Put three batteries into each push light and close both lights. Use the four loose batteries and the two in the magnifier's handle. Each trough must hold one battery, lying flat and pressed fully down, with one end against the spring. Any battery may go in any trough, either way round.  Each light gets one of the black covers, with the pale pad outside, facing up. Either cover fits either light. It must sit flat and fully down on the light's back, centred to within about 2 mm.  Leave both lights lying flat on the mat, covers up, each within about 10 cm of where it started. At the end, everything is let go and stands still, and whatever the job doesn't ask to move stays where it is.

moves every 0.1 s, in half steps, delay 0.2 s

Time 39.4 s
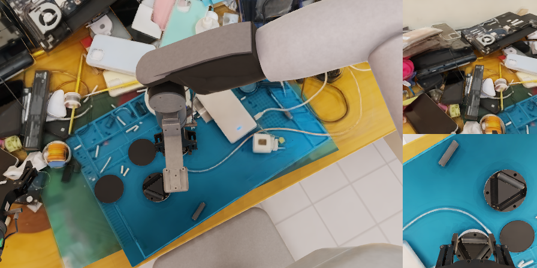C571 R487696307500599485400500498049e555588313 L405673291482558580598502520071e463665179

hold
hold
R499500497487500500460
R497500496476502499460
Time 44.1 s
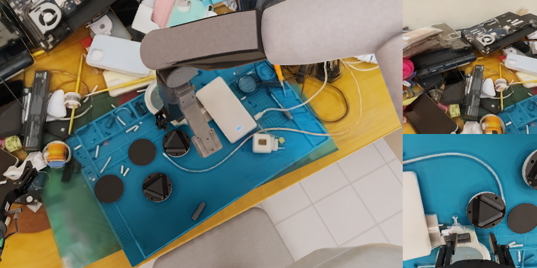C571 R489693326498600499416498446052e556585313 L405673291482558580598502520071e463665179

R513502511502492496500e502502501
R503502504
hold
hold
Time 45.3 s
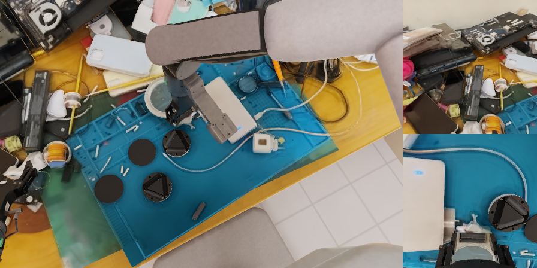C571 R492695329501600501421501439052e557587314 L405673291482558580598502520071e463665179

R499506497
R498506499
R498506499
R499506497
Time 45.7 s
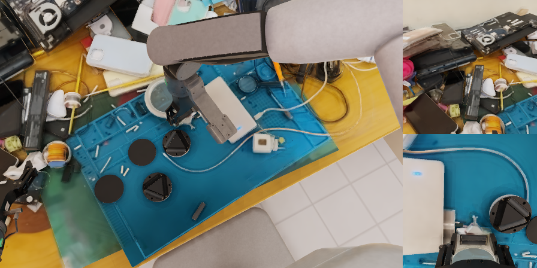C571 R493696329501600500420500440052e558589314 L405673291482558580598502520071e463665179

R498506499
R498506499
R498506499
R501506498
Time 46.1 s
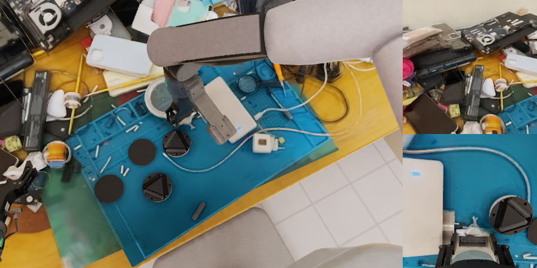C571 R492697329501600500420500440052e558590314 L405673291482558580598502520071e463665179

R501504498e505510503
R501506498e505512503
R501508498
R500500500
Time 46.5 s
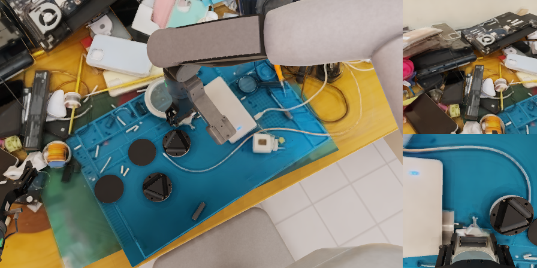C571 R492697329500600500420500440052e558591315 L405673291482558580598502520071e463665179

hold
hold
hold
R500500500500500500495
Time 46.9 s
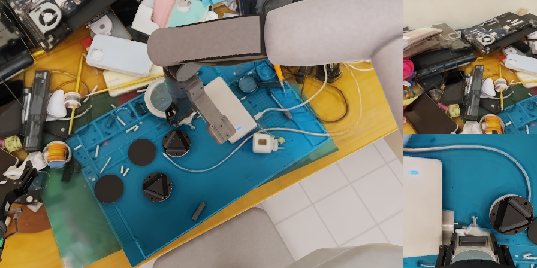C571 R492697329500600500420500440052e558592315 L405673291482558580598502520071e463665179

R500502500500500500495
R500502500500500500494
R501502498500500500494
R501500498500500500494
R500500500500500500494
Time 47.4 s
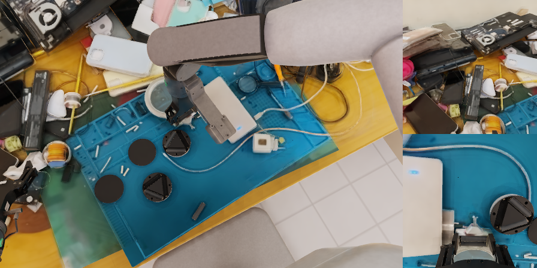C571 R492697329500600500420500440045e558592315 L405673291482558580598502520071e463665179

R500500500500500500494
R500500500500500500494
R500500500500500500495
R500500500500500500507
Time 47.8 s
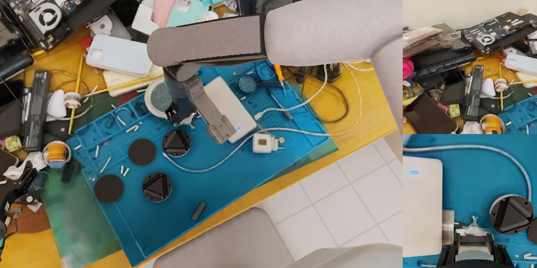C571 R492697329500600500420500440042e558592315 L405673291482558580598502520071e463665179

R500492500
R500482500
R499472502
R498464504
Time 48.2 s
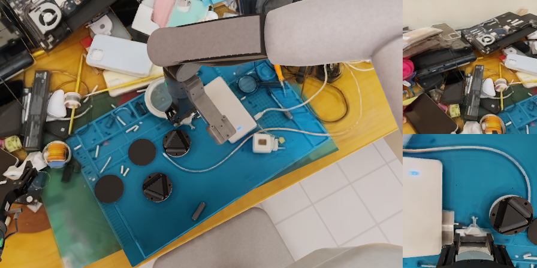C571 R492697329501600499420500440042e558591315 L405673291482558580598502520071e463665179

R496474503
R495486502
R497496501
R497496501
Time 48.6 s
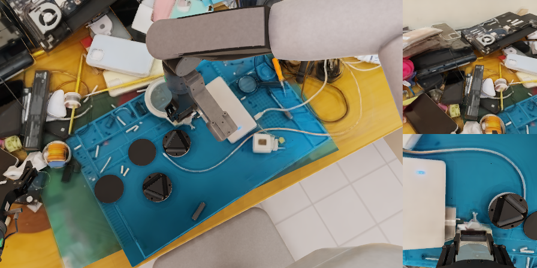C571 R492693329501600500420500440042e559588315 L405673291482558580598502520071e463665179

R497496501
hold
R493498492502492501500e496500498
R476500466503474499500e480498495
R455498429505450498500e461498488
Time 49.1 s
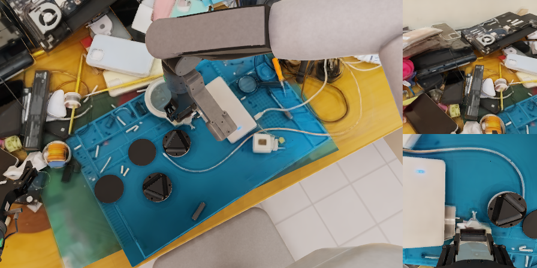C571 R492692329500600500421501439042e558588314 L405673291482558580598502520071e463665179

R437496396507430499500e447498481
R435494373508418497500e439498475
R441492365509414495500e434498470
R451492367509416495500e436498467
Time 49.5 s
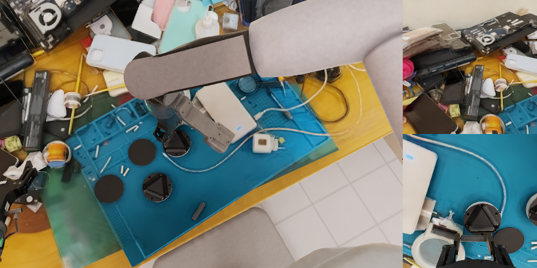C571 R482691312501600507456506411042e550588311 L405673291482558580598502520071e463665179

R464492382509426495500e444498468
R477492406509444495500e455500474
R487494440506466496500e471500481
R495498473503486499500e488500492
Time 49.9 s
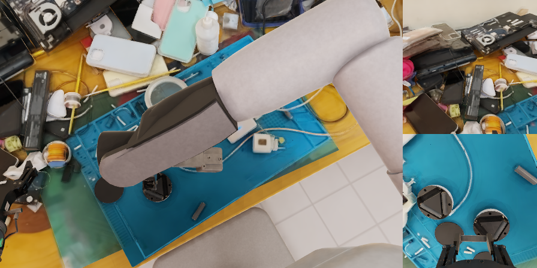C571 R475690292499599513501513401042e541587306 L405673291482558580598502520071e463665179

R499502493
hold
hold
hold
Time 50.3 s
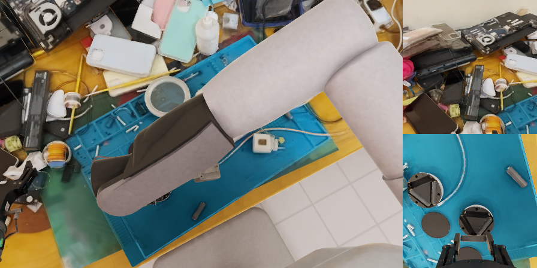C571 R474689287499599515512515402042e538587305 L405673291482558580598502520071e463665179

R510504503
R521508503
R527510504
R527510504500498500500
R525508503
R518506500e504486500
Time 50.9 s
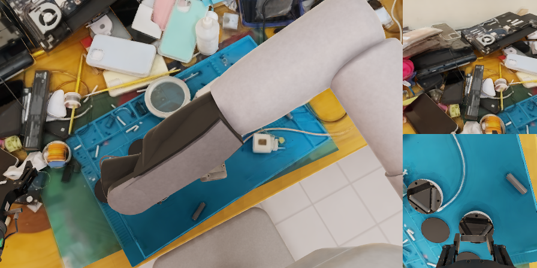C571 R478691288498599515513515402042e540587306 L405673291482558580598502520071e463665179

R513510502e499488497
R508510506
R510514503
R509512500
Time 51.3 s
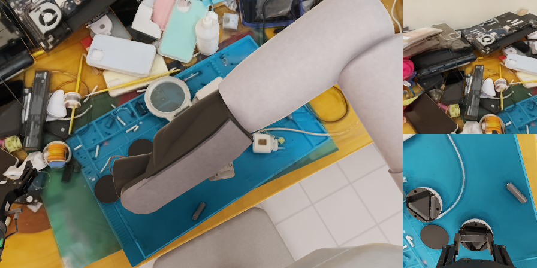C571 R480692288498599515513515402042e542586307 L405673291482558580598502520071e463665179

R505512498
R504512497
R504514497
R501512498
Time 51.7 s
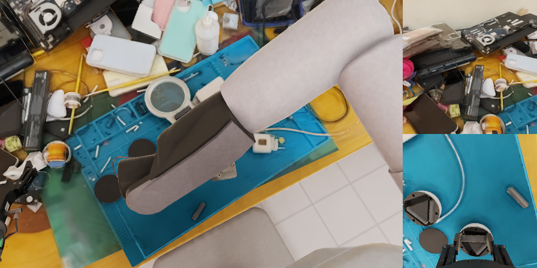C571 R481694288498599515513515402042e542587307 L405673291482558580598502520071e463665179

R500506496
R502502492
R502502492
R502504496488500497500
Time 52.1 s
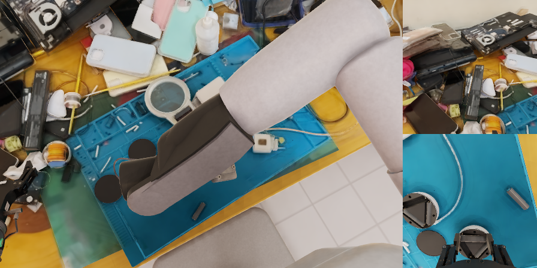C571 R481696287498599515512515402042e542589308 L405673291482558580598502520071e463665179

R500506500478500496500
R500506504473502496500
R500506500483502498500e505496503
R500504500494502499514e494480495
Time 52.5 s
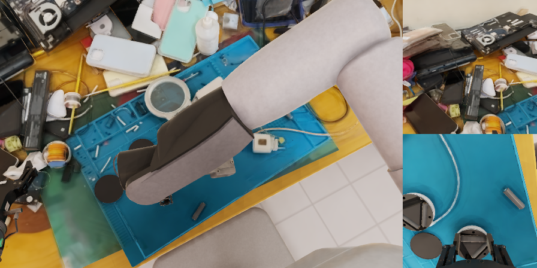C571 R482696287501600503514503401042e543590308 L405673291482558580598502520071e463665179

R501500503503500499506
hold
hold
hold
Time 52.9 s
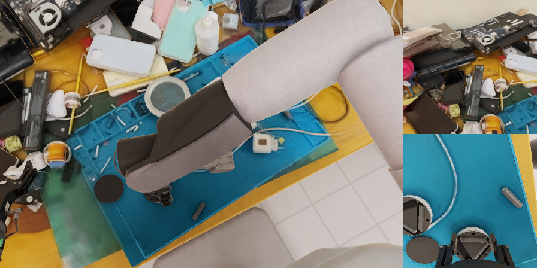C571 R481697287500600500513500401049e544590309 L405673291482558580598502520071e463665179

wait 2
R497498501498500504500
R495498502498500508500
R495496502497500510500
R496498498497500510500e510484503
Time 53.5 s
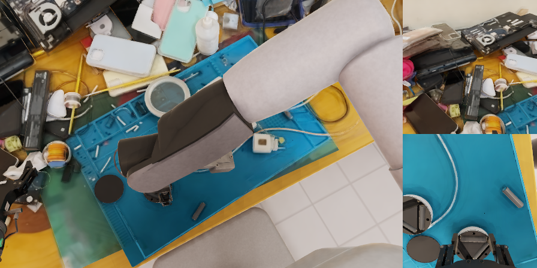C571 R481697288498600500513500401049e545589309 L405673291482558580598502520071e463665179

R495498497497500510500e506480501
R496496505501500507500
R494496504500500509500
R495498502499500511500
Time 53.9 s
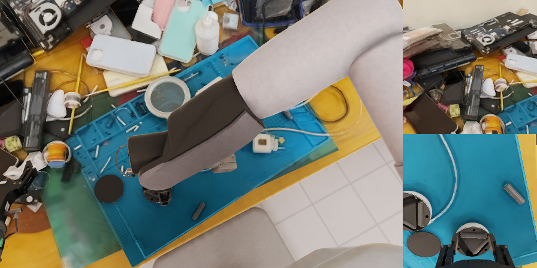C571 R480696287491600499513500401049e547587310 L405673291482558580598502520071e463665179

R497498501498502508500
hold
hold
hold
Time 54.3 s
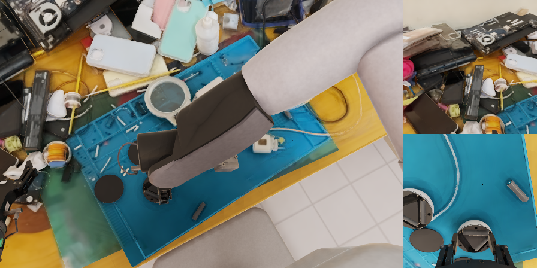C571 R479696288486599499513500401049e550587311 L405673291482558580598502520071e463665179

hold
hold
R499500497497500512460
R500498496496502522460
R506498496496504527472
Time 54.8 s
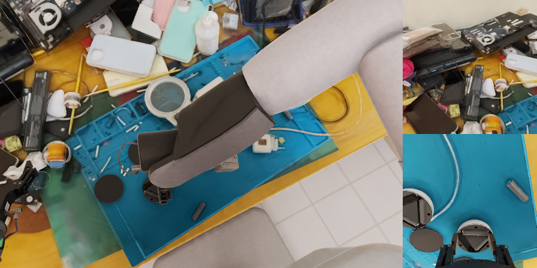C571 R478696287482598498513500401037e552588312 L405673291482558580598502520071e463665179

R508500497496502527492
R510504498497502514500
R508508497
R502506496
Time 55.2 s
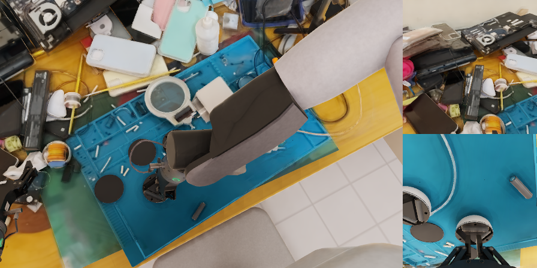C571 R479695287466594496511500401008e561590315 L405673291482558580598502520071e463665179

R501506498
R500508500
R502508501
R502508501
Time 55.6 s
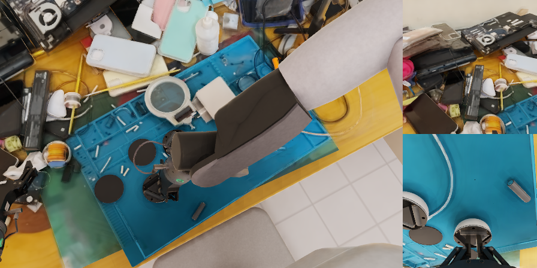C571 R479696287466594496511500401008e562591316 L405673291482558580598502520071e463665179

R502506501
R502508501
R502508501
R502508501
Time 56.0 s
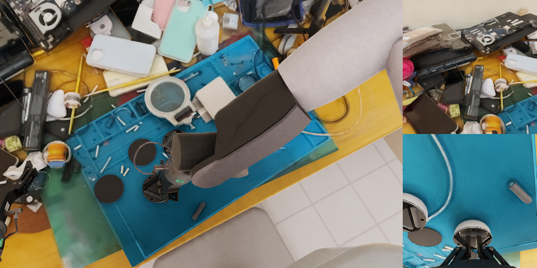C571 R479697287466594496511500401008e562591316 L405673291482558580598502520071e463665179

R500508500
R502508501
R502510501
R504510502
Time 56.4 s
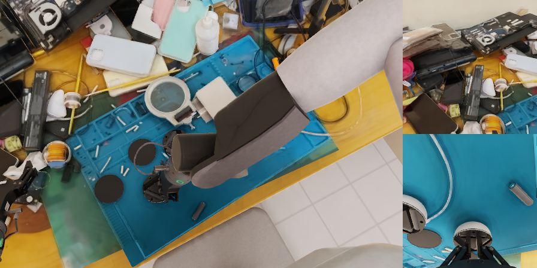C571 R478698287466594496511500401008e561592316 L405673291482558580598502520071e463665179

R500500500
hold
R500498500
hold
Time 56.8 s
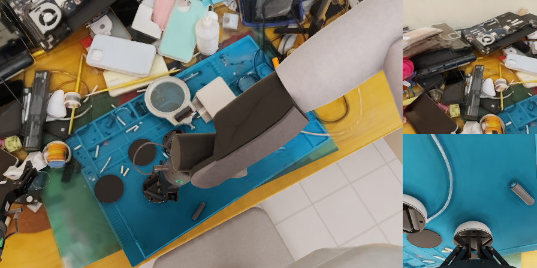C571 R478698287466594496511500401007e561592315 L405673291482558580598502520071e463665179

R502490501503500486500
R504480502504500469500
R490464502506498465540
R478454505508498466540
